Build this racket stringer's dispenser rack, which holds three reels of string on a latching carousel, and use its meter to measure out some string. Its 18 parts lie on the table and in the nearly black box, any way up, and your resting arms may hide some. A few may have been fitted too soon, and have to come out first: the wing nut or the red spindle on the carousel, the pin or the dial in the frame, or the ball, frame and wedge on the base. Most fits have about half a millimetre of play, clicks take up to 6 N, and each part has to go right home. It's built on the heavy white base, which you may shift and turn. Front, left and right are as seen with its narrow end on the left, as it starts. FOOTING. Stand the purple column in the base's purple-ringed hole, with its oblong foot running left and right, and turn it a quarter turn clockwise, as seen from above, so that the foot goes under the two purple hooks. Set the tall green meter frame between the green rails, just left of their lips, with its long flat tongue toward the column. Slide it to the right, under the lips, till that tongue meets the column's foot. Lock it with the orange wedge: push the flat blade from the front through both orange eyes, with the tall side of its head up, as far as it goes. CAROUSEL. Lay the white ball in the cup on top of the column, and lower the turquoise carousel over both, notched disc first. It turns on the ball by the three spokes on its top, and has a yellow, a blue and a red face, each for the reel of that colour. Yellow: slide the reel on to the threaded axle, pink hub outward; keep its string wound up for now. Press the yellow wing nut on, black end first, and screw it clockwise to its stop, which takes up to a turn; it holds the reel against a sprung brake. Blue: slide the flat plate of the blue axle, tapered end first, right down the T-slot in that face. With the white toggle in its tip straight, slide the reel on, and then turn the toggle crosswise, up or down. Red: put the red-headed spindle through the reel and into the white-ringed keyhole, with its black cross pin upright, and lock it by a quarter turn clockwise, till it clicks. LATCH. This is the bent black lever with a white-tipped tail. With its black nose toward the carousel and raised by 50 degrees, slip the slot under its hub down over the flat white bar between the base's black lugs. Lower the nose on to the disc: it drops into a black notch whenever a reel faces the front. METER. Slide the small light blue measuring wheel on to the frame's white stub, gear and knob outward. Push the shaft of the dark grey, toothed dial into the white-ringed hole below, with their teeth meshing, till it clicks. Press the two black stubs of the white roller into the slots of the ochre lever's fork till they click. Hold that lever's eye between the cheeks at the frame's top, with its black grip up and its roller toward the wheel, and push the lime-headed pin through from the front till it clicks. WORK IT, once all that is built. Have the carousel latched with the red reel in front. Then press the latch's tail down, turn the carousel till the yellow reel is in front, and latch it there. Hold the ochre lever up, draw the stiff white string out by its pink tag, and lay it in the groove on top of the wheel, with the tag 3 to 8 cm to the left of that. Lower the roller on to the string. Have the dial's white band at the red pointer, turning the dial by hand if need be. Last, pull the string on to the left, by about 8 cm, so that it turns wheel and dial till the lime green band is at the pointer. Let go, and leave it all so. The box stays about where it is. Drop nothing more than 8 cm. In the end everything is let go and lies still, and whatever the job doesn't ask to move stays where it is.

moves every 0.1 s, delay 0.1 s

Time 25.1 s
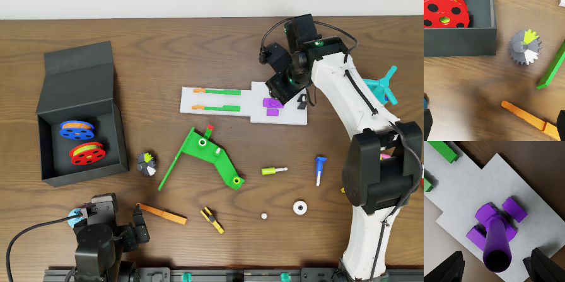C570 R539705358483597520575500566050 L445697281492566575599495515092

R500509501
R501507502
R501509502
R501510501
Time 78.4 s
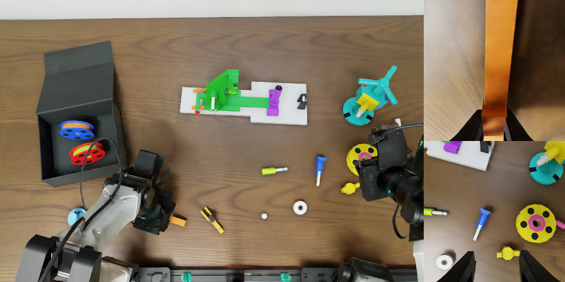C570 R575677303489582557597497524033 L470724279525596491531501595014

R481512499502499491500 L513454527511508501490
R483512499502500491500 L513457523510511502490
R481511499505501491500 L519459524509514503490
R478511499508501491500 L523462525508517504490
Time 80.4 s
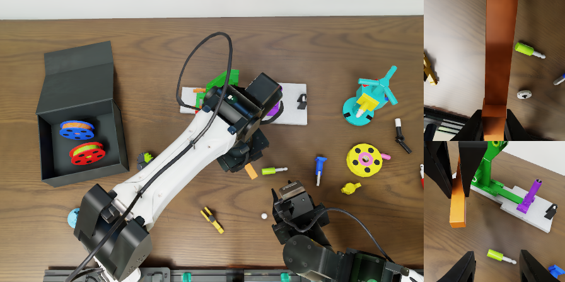C570 R532678290471541586590481540033 L515685305517598495586488549014

R493500493507500509500 L520491515507512501490
R497502495505501506500 L514493512506509501490
R500504502503502503500 L506493509505506501490
R501505508502503501500 L501492507504504501490
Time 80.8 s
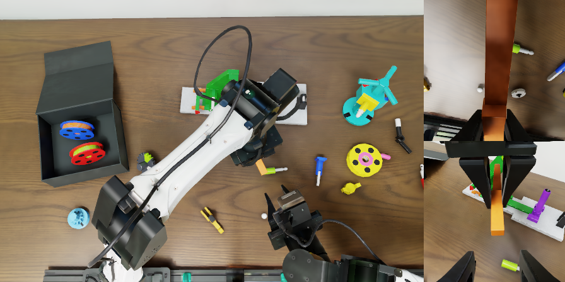C570 R528677288465533588590488541033 L521684307516599497590487541014

R501507509 L500493507504503501490
R501510509501501497500 L500494507504502501490
R499512508500500496500 L500494507503502501490
R499512508500499495500 L500494507503502501490
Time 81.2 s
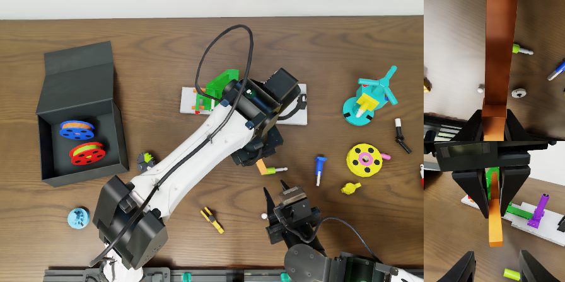C570 R528676291466529589592491538033 L521684308515599497591487540014

R498513507499499495500 L500495505503501500490
R499512504499499496500 L499497504
R500511502499498496500 L499498502
R501509501499499496500 L500498501
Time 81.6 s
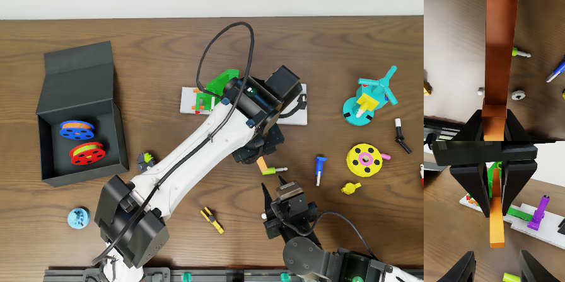C570 R527677293466529589592490538033 L521683309515599499591487538014

R501508500499499497500 L500498501
R501507500 L500498501
R501507500
R501506500
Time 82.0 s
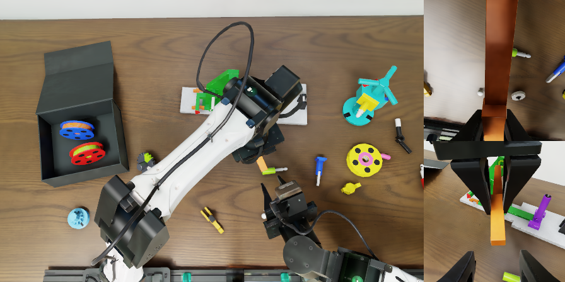C570 R527678293466530589592489539033 L521683309515599499592487538014

R501504500
R501502500
hold
hold
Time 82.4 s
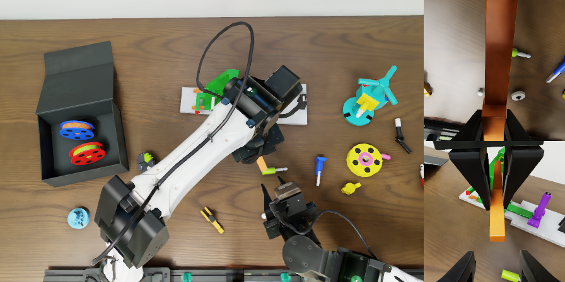C570 R527679293466531589591488539033 L521683309515599499592487538014

hold
R499503505
R497505508
R496507509500500498500
R497506505499499497500
R497505504
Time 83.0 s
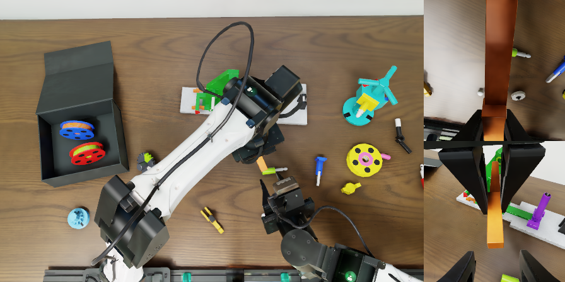C570 R527680296468531589592488537033 L521683309515599499592487538014

R497503505
R496504506
R497505506500499498500
R497505505
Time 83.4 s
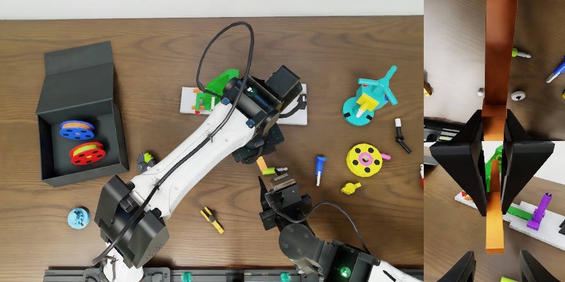C570 R526681298468531589592488537033 L521683309515599499592487538014

R498503502
R498502500
hold
hold
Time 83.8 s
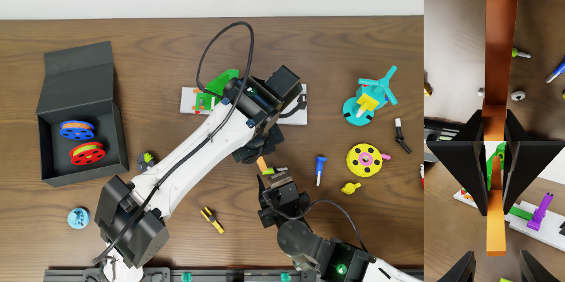C570 R526683299468532589592486538033 L521683309515599499592487538014

R498500503
R497501506
R497503507
R497504507
R496504507
